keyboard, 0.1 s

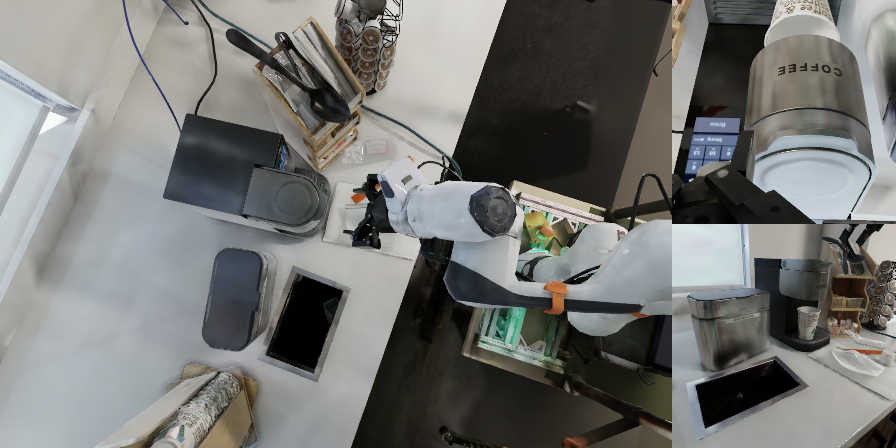R 35 791 111, -52 84 12, -23 0 -97, 84. Camera 1163, 0 99 11, 100 0 0

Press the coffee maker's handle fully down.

> z4
